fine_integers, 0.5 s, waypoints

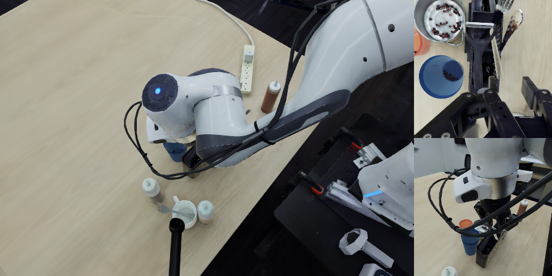R 460 377 231, 1 -25 -97, -99 -12 2, 35. Camera 211 593 921, 32 -32 -89, -69 -72 0
46001,37741,23068,22081,-19446,2597,3488

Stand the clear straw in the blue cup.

46678,36271,17877,22259,-19453,2953,3532
